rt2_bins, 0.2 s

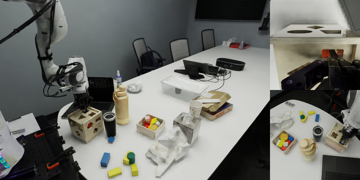R 400 185 124, 0 0 -100, 96 27 0, 0. Camera 116 -632 675, 57 69 -45, 76 -65 -2

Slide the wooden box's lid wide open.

0 109 122 130 128 128 128 255
